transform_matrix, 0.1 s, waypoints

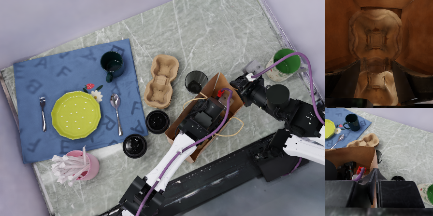R 246 -180 315, 87 32 -38, 35 -94 0, 3. L 194 -77 128, 21 -46 -86, -91 -42 0, 70. Camera 66 139 1309, 20 -8 -98, -42 -91 -1
right matrix: 0.355 0.352 0.866 0.246 0.137 -0.936 0.324 -0.180 0.925 0.004 -0.381 0.315; gripper: 0.003
left matrix: 0.363 -0.909 0.207 0.194 -0.784 -0.417 -0.459 -0.077 0.504 0.004 -0.864 0.128; gripper: 0.070

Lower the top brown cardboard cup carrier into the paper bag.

right matrix: 0.346 0.374 0.860 0.246 0.145 -0.928 0.345 -0.179 0.927 0.005 -0.375 0.306; gripper: 0.001
left matrix: 0.368 -0.909 0.197 0.190 -0.798 -0.417 -0.435 -0.075 0.478 0.003 -0.878 0.112; gripper: 0.055
